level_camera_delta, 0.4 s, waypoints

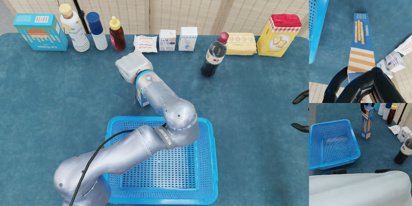R 363 526 182, -75 62 22, 28 0 96, 54, tips -14 89 124, -27 133 142, -29 79 90, -40 82 72, -55 80 61. L -19 623 337, 40 88 24, -50 -1 87, 40, tips 15 91 120, 35 126 139, 32 78 86, 43 81 68, 57 78 58. Camera 832, 2 93 37, 100 -2 0

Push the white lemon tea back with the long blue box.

R500500500500500500503t500501499i500499500 L502510501500501500460t500500500i500500500
